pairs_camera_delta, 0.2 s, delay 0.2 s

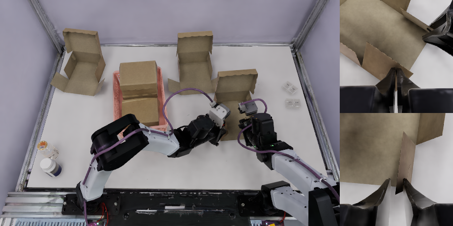R 305 74 1002, -1 -32 95, 94 -32 -10, 17. L 206 65 990, 78 -29 56, 61 56 -56, 2. Camera 956, -2 -50 -87

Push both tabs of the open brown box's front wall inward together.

R: position x=+14 y=-6 z=-1 rotation rx=+3.8 ry=+9.0 rz=+2.1 grip=+1 | L: position x=-18 y=-4 z=-4 rotation rx=-0.4 ry=+0.2 rz=+2.6 grip=+5
